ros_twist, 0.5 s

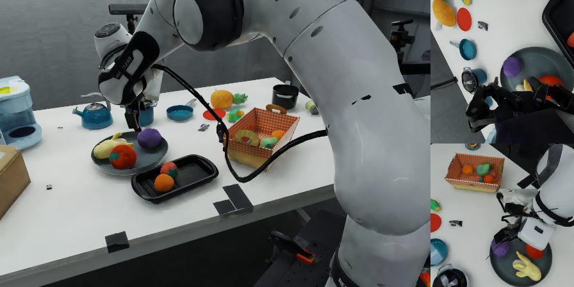R 780 -172 123, 21 -34 -92, -58 72 -39, 88. Camera -34 416 602, 56 -66 -50, -77 -64 0

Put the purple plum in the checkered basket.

twist: {linear: {x: 0.000, y: 0.002, z: -0.014}, angular: {x: 0.00, y: -0.01, z: 0.00}}
gripper: {position: 0.088}
